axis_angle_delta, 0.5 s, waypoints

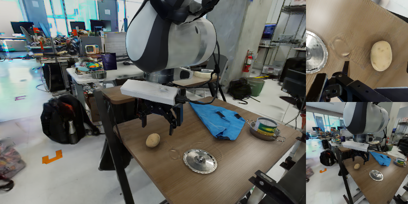R 620 208 63, -1 1 -100, 82 57 -1, 85. Camera 275 438 355, 77 -48 -42, -51 -86 3

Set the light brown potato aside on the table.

position: 0.9 0.2 -4.1; rotation: -0.52 -0.31 -0.79 1.2; gripper: 8.5
